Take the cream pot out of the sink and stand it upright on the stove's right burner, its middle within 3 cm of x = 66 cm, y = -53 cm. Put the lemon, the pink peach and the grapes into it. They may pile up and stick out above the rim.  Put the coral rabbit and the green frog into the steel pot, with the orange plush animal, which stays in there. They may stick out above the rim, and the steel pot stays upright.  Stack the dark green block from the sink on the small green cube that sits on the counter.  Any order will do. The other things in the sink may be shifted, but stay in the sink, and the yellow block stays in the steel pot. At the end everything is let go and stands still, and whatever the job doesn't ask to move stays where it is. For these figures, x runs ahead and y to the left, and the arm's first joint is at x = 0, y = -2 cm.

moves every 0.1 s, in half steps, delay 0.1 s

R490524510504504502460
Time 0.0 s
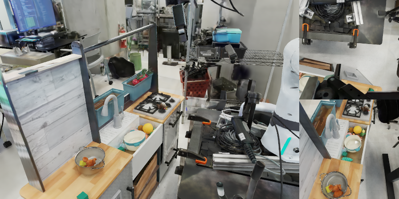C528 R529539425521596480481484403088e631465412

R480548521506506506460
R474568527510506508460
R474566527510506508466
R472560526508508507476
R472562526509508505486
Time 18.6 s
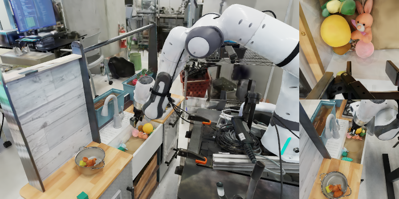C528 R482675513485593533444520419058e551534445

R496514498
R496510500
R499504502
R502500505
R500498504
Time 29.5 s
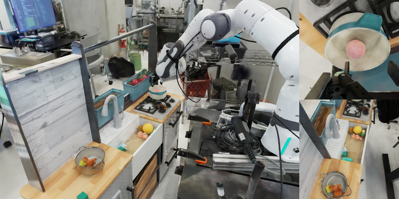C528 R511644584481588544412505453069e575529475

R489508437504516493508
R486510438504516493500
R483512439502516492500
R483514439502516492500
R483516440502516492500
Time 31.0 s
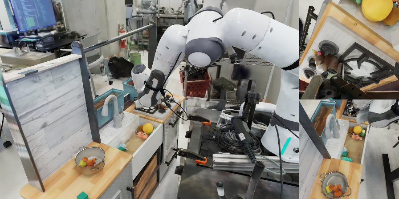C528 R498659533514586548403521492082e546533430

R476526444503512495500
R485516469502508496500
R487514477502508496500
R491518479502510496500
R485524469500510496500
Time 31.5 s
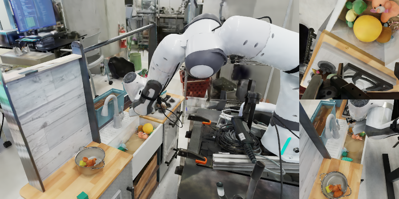C528 R495664523522585547403525501082e544538423

R486514479
R493508492501504498500
R496512495503506499500
R492518489501506498500
R491514491
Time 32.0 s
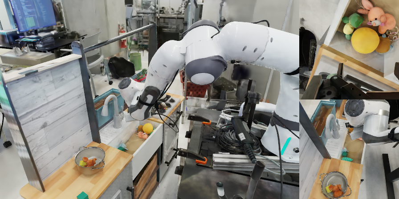C528 R493669518527584546404527506082e544543421

R494508494501504498500
R494510494
R493514492501504498500
R494510494
R495502497
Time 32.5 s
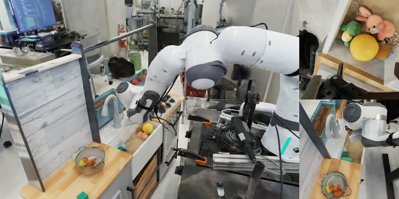C528 R493672516529584546405528509082e544547421

R495498502
R496498500
R496498500
R494500499
hold
hold
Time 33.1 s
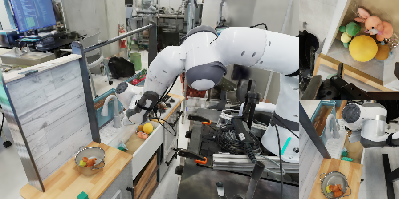C528 R493672515529584546405528510082e544547421

hold
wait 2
R509522509501506503500
R514544519502510508500
R518562530502508508500
R515562531501504507500
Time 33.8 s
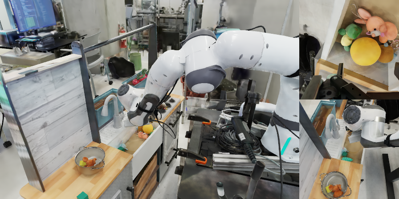C528 R495678518529584545404526514082e544551422

R510546524
R506536519
R504528514
R505528512
R502516508500500500460e505506523
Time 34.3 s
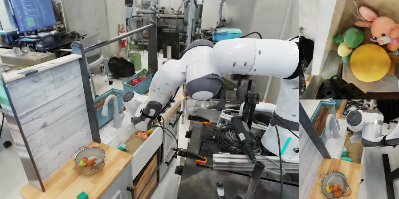C528 R498689523528585545404524515082e546560428

R498506504500500500460e504496518
R496498500499500502460
R498498499499500502460
R499500497500500500460
R501500498500500500460
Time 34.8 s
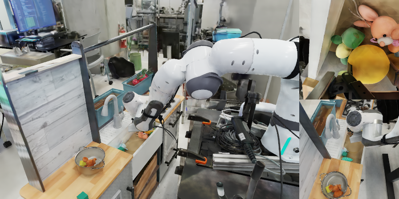C528 R498690524528585545404524515056e547561431

R500500500500500500460
R500500500500500500460
hold
hold
hold
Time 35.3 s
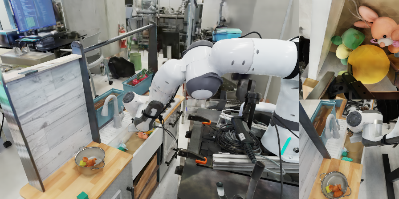C528 R498690524528585545404524515056e546560431

hold
R498482495
R494466490
R493446485
R493440480
R497426485495496504490
R494414485492490511490
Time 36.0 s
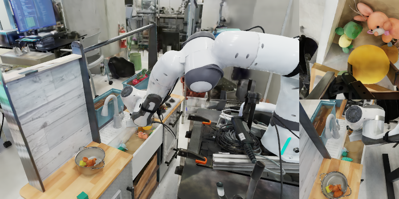C528 R496679521527585545404523515056e545550428

R502408508487486516490
R510412524485486515490
R513432539488488514490
R512446541489490512490
R508478518494494506490
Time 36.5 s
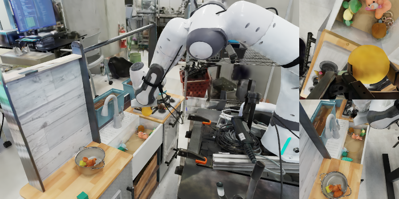C528 R496657526512592538401512502056e548527432

R501496503
R497504494
hold
R503500506
R503500504
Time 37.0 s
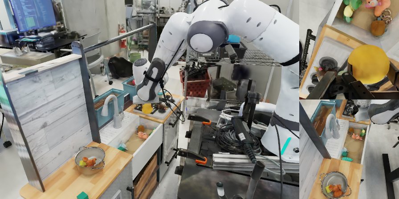C528 R497656527510593536401511500056e550524435

hold
hold
hold
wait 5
R505480516498498504490
R510460533494494506490
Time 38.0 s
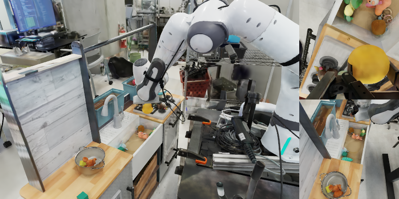C528 R497656528510593537401510500056e550523436

R517444548491492509490
R515448547490492510490
R513458546490492510490
R513462546492492511490
R516464554492492511490
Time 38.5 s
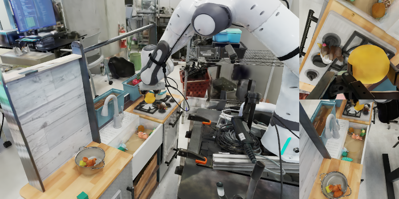C528 R500645539502595532400504494056e557514445

R515466556490492510490
R513476555489492512490
R513476560489492512490
R517482561490490510490
R516486563490490510490
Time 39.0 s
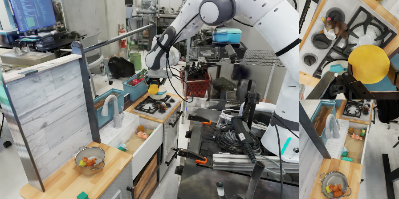C528 R506636556490597523401493487056e569511460

R513494564492492511490
R515500568492492510490
R514504567492492510490
R511502568492494510490
R514510567492492511490
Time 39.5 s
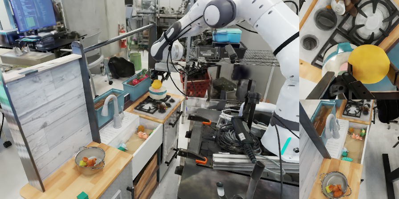C528 R511636572481597516403484481056e577519473

R513516564490490510490
R507534554490492510490
R502540542493494508490
R495532522497496505490
R493522508
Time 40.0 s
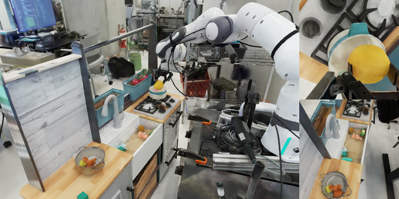C528 R515644585473596508406475476056e584536482

R494516499
R496522498
R496522500
R497510501
R497506501
